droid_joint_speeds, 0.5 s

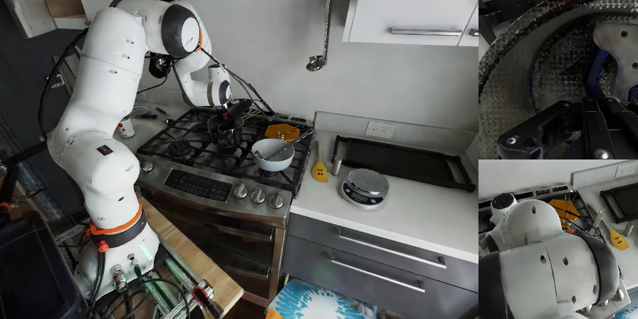R joints 6 33 15 -111 -18 151 -64, 611 221 70, 13 1 -99, -99 -11 -13, 3. Camera -77 -520 656, 58 56 -59, 68 -73 -2

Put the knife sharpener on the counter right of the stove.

[-0.01, 0.00, 0.01, 0.01, -0.01, 0.00, 0.00, 1.00]
